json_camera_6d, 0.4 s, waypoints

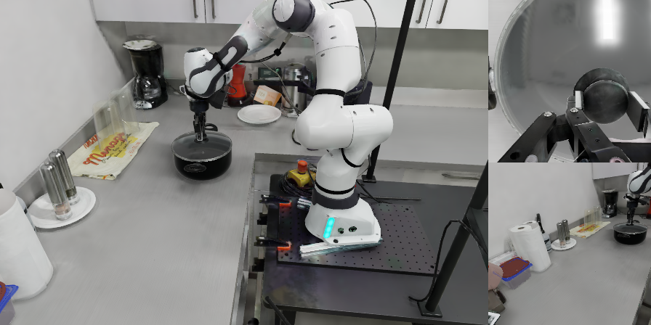R -173 -110 1448, 0 84 54, -10 54 -84, 47. Camera 844, 0 -84 -54
{"arm": {"position": [-0.173, -0.110, 1.448], "rotation": [0.995, 0.053, -0.088, -0.102, 0.536, -0.838], "gripper": 0.047}}

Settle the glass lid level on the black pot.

{"arm": {"position": [-0.171, -0.111, 1.446], "rotation": [0.994, 0.051, -0.096, -0.108, 0.534, -0.838], "gripper": 0.062}}
